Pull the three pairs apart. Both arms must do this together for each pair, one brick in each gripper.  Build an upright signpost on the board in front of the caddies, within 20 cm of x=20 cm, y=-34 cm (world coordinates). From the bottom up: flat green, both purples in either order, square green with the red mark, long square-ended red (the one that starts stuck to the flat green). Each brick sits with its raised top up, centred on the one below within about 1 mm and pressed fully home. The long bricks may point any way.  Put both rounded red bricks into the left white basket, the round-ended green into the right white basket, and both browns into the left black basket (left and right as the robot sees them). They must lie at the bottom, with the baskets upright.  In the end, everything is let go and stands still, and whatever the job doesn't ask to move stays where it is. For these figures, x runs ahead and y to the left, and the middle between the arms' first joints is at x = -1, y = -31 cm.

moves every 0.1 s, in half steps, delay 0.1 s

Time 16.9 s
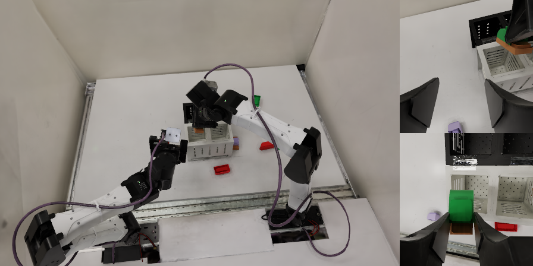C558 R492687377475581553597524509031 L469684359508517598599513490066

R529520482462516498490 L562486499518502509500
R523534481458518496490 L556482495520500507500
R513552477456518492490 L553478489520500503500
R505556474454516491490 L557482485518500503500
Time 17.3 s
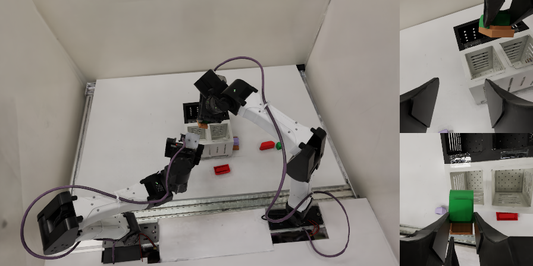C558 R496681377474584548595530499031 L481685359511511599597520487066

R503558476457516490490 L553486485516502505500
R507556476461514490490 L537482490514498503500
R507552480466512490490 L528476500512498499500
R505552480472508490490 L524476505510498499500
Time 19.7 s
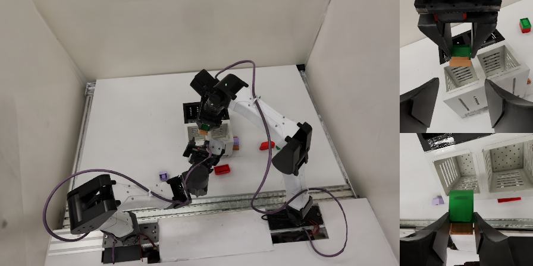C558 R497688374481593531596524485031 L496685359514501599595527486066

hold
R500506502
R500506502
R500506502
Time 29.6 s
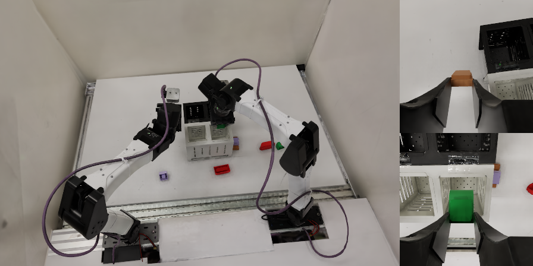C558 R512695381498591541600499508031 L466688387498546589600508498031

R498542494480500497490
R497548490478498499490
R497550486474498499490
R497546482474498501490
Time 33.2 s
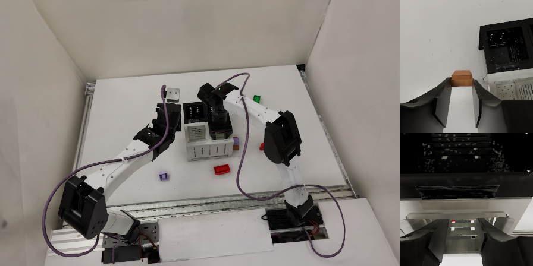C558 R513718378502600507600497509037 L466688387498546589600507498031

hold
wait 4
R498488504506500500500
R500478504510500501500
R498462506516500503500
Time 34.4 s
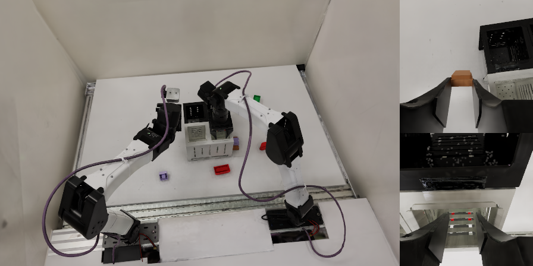C558 R514713380502599516600496508037 L466688387498546589600507498031

R498418506534500506500
R500444506526500503500
R500464506518500501500
R506468502514492501500
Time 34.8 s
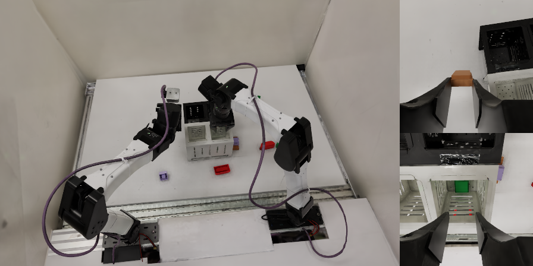C558 R513702381500595531600497508037 L466688387498546589600507498031

R514464497512484501500
R531460490510468503500
R549460485508452500500
R559466481504442500505
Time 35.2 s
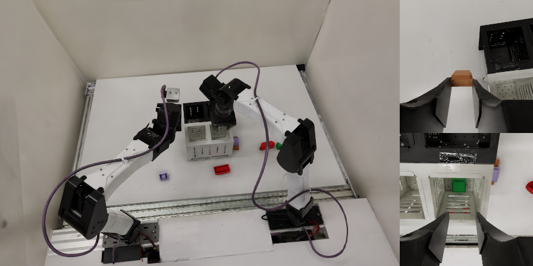C558 R515700380499594533599496514037 L466688387498546589600507498031

R559472483502436500505
R549484485500436502507 L517482515492498498490
R539492482500438502500 L532462530484496497490
R531496484500442502500 L546446541480494495490
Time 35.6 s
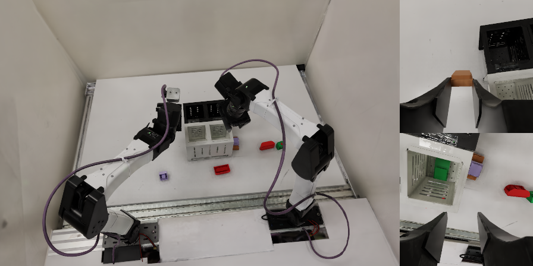C558 R526696377493594532593495537043 L467687388498547588600508498031

R529498486500446502500 L556468543474492493490
R529500488500448504500 L556506535466490494490
R531504486500448504500 L558540535458490496490
R519502489502458504500 L543548514464494498490
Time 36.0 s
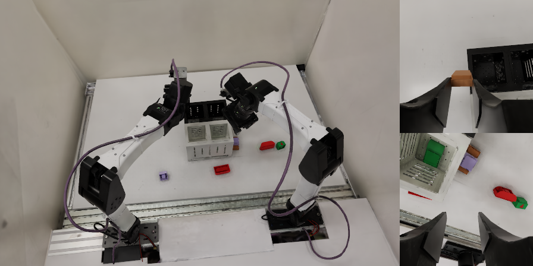C558 R532697376488595528583494555044 L475679400496552585600503503031

R519508489502458504505 L545546511464494498490
R517512489502458506505 L548540509464494496490
R527522485500454506500 L567528528466492492490
R519514491502462506500 L553532513472496494490
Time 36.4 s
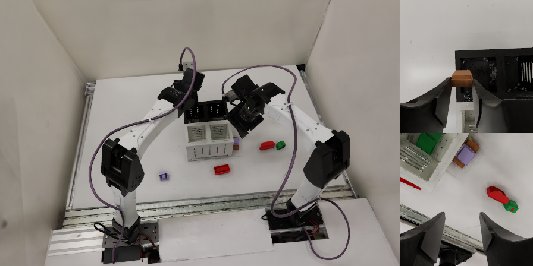C558 R537699374485596524573495568048 L482685407493564577600502507031

R525518489502454506500 L527536483474498499490
R529528488502446506500 L506524462480500501490
R543542482500438506505 L504500468488502499490
R549546481500432506505 L507492478494502498490
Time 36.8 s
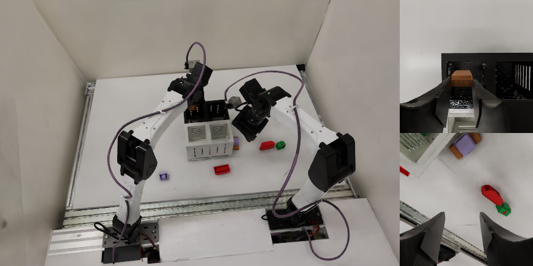C558 R543704372482596519561496579049 L486690410492571570600502509031

R545546482500428506500 L509490480
R541544482502426508500 L509488484
R541546482502424508500 L509490488
R543548480502424508500 L504488494
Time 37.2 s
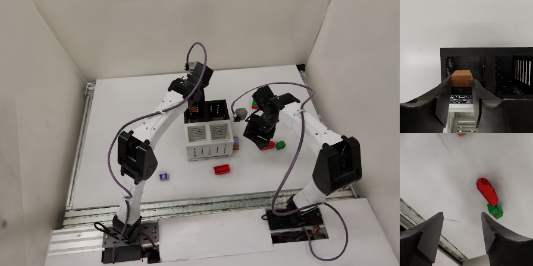C558 R554712369479597510538498593053 L487690408493573568600502509031

R523532487502440508500 L500490498
R519528487502444508500 L498492500
R513526489501448510500 L498494502
R519532481499450510500 L498494502
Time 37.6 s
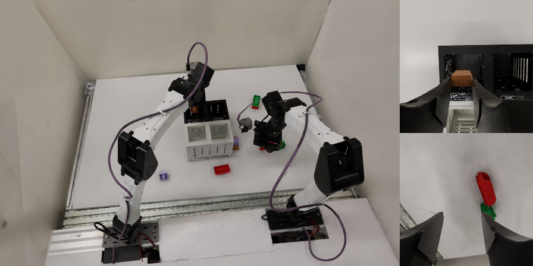C558 R561717368478598504514499599053 L487690407493573568600502508031

R513524483498462508500 L498494502
R507520484500466508500 L498494502
R501516488499470510500 L498494502
R503518484497472510500 L498494502
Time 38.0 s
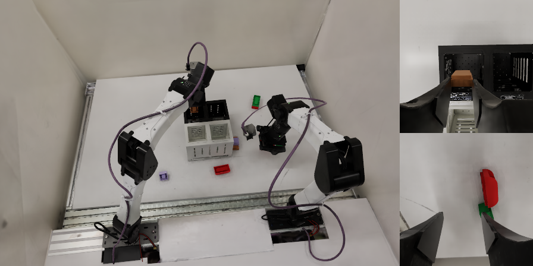C558 R565720367479598500498499600053 L487690407493573568600502508031

R503518482497474510500 L498494502
R501516482497476510500 L498494502
R501518482495476510500 L498494502
R501516482495478510500 L498496502
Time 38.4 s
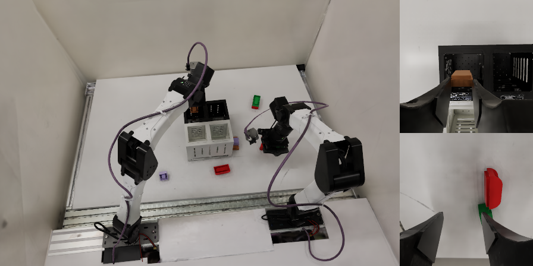C558 R568723366479598498489499599053 L487690407493573568600502508031

R497514484495480510500 L498496502
R493514482495484510500 L498496500
R489510483495488510500 L500496500
R487510483493492510500
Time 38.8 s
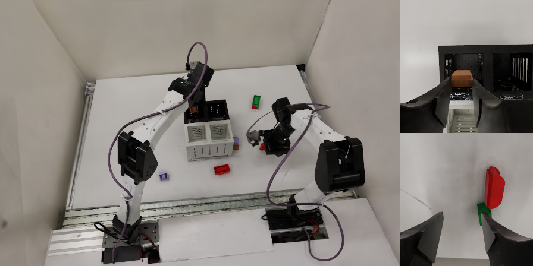C558 R569723366479598497483499599053 L487689407494573568600501508031

R487508483495494510500
R487508483493494510500 L500504502
R489506485496496508500 L500504502
R492502492498498506500 L500504502
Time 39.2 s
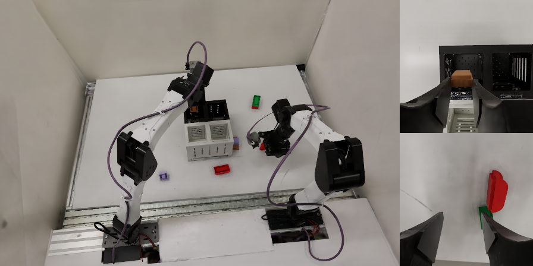C558 R568724365477597496481500598053 L487689407494573569600501508031

R494500496 L500504502
L500504502
L500506502
L500504500
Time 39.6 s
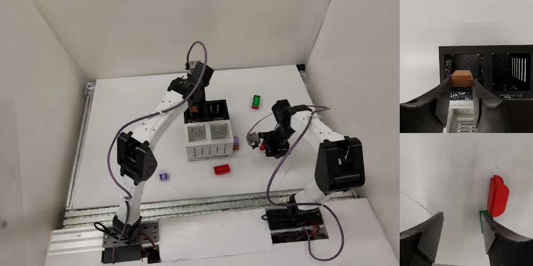C558 R567725365475597495480500598053 L487689407494572569600501508031

L500506500
L500506500
L502512498494498500490
L502518498490498499490
L502530498484498499490
L504546496480498501490
L504570494474500501490
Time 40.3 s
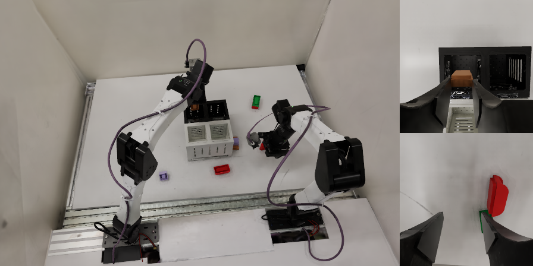C558 R567724365475597495480500598053 L488686407495572569600499508031

L500586492470500502490
L498584494470500502490
L498576496470500500490
L500570496472500500490
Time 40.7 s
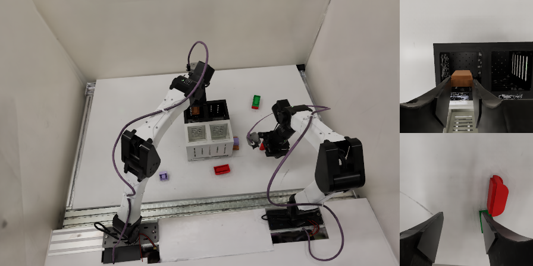C558 R567724365475597495480500598053 L488693407495577563600500508031

L498570492472500500490
L499572490472498500490
L497574490470498500490
L498574492470498500490
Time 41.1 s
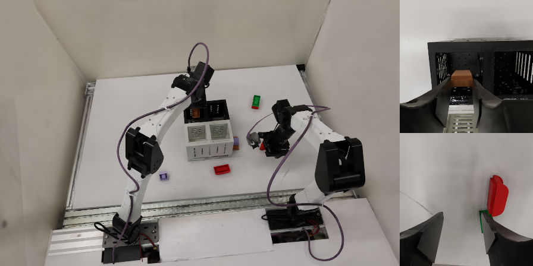C558 R567724365475597495480500598053 L489699408496582557600500508031

L497574490470498500490
L495574486470500500490
L495568484472500500490
L497560486474500501490
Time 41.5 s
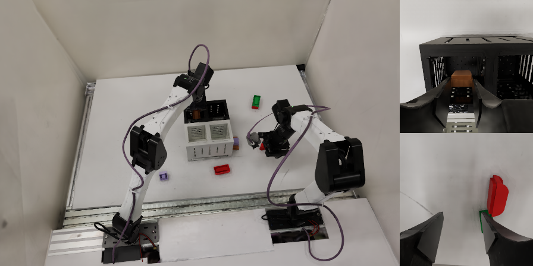C558 R567724365475597495480500598053 L489705408496587550600500508031

L497548488480498501490
L497548488480498501490
L495550484480498501490
L495554486478498501490
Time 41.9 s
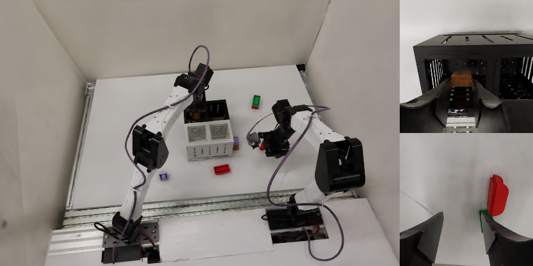C558 R567724365475597495480500598053 L489707408497589546600499508031

L493556488478498503490
L493552488480498503490
L493546486482498503490
L493538484484498503490
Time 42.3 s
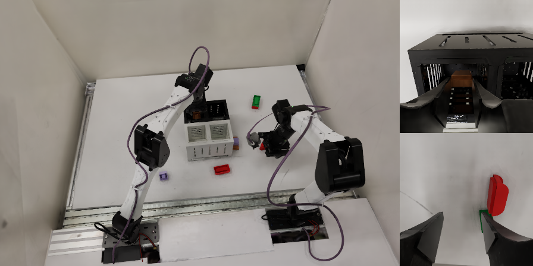C558 R567724365475597495480500598053 L489710409497590543600499508031

L495534486486498503490
L495534486486498501490
L495534488486498501490
L495532488488498501490
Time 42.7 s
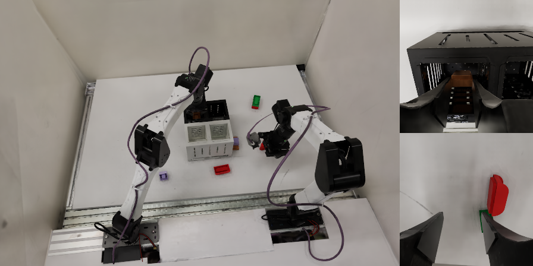C558 R567724365475597495480500598053 L489711408497591542600499508031

L494526492490500503490
L496512494
hold
L500494500
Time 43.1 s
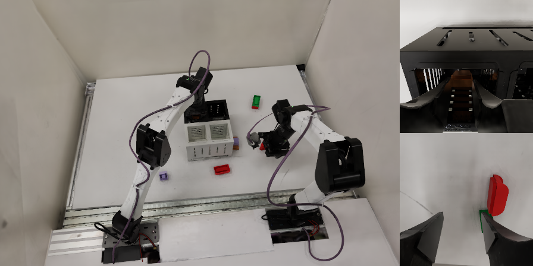C558 R567724365475597495480500598053 L488716407496593536600501509031

L500492502
L500492502
L502492502
L502492502
L502492502
L500494502
L500496500
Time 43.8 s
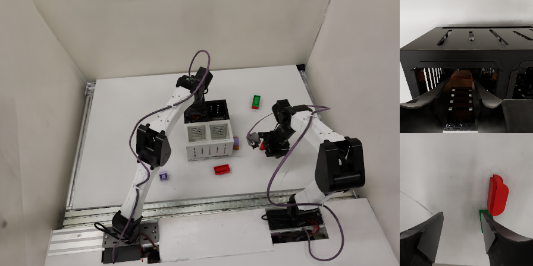C558 R567724365475597495480500598053 L488715407496593537600501509031

L500498500500500500514
L500498500500500500506
hold
hold
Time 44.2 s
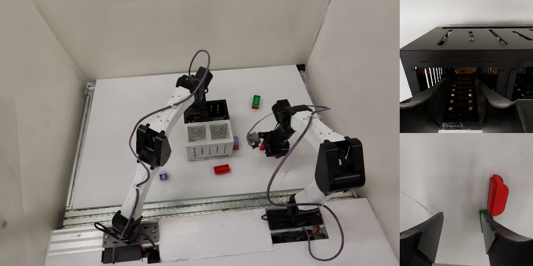C558 R567724365475597495480500598053 L488715407496593537600501509038

hold
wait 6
L500492500504500500500
L500482500508500500500
L500464500516500501500
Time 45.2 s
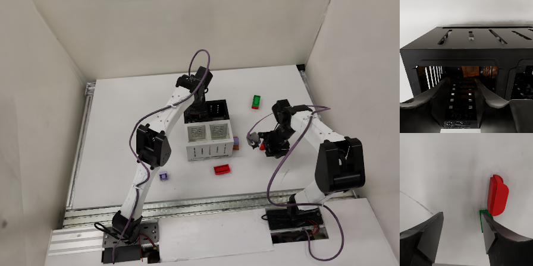C558 R567724365475597495480500598053 L488715407496593537600501509036

L498444500522500501500
L498410504534498502500
L504382508546500501500
L508394506542500500500
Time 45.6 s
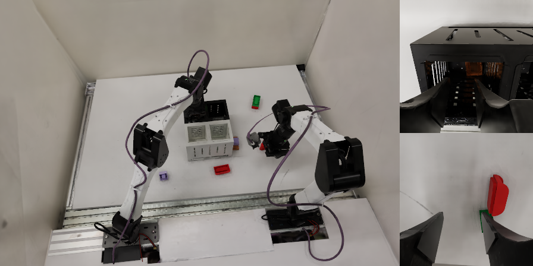C558 R567724365475597495480500598053 L486711406494591541600502510036

L508420504534500500500
L508446508524500501500
L500470506518500503500
L505470484516508501500
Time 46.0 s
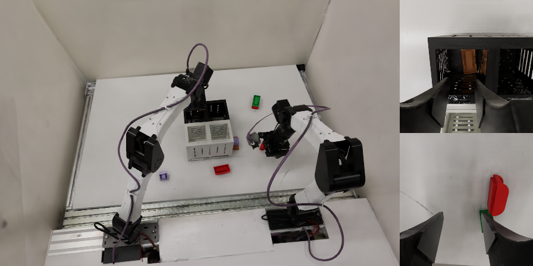C558 R567724365475597495480500598053 L487700407495584553600500510036

L514462463518518497500
L526450437525532491500
L538436426531542486500
L541440446529538484500
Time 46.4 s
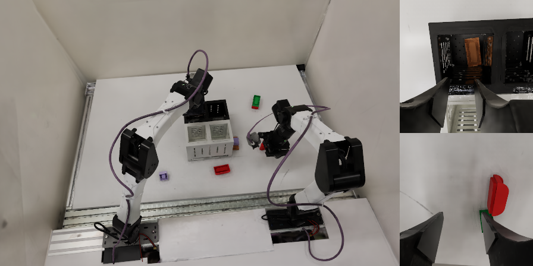C558 R567724365475597495480500598053 L487701399497584555600502503036

L547450449529542482505
L551468449527544481505
L539492454519536487500
L543484446521542485500
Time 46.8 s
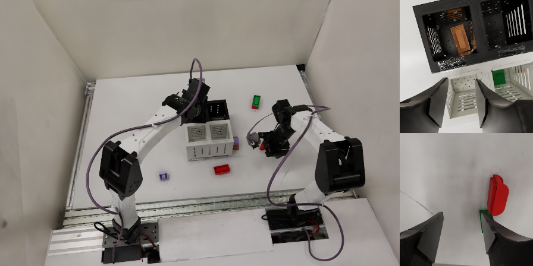C558 R567724365475597495480500598053 L490696389512578561599496486040

L549470447525546481500
L548476431527552481505
L552470425527558479505
L556468431529560478506
